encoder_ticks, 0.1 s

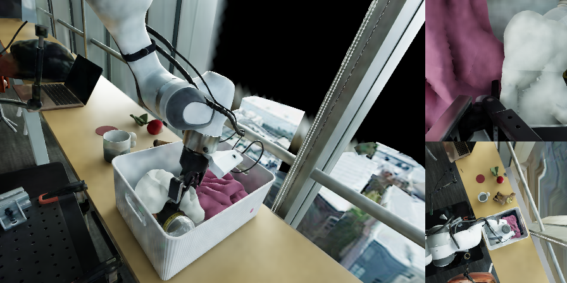R joints 2 32 -6 -115 -4 137 -113, 553 -53 73, -19 -8 -98, -90 -38 20, 60. Camera 286 -382 512, 62 62 -48, 77 -60 21
2068,2416,1984,744,2007,3603,758,60

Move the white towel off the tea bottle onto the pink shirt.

2069,2384,1983,738,2008,3577,758,20
